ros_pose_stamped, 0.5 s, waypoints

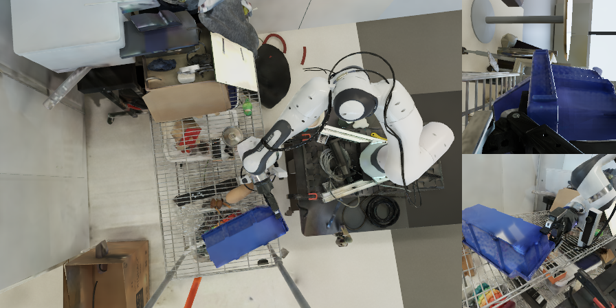R 448 210 127, -36 91 -22, -8 21 97, 79. Camera 633 78 1524, 0 -9 -100, -100 4 0
pose: {position: {x: 0.4479, y: 0.2099, z: 0.1275}, orientation: {x: 0.147, y: -0.768, z: -0.612, w: 0.118}}
gripper: {position: 0.0789}

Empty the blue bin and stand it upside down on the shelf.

pose: {position: {x: 0.4536, y: 0.1942, z: 0.0958}, orientation: {x: 0.153, y: -0.726, z: -0.655, w: 0.143}}
gripper: {position: 0.0882}
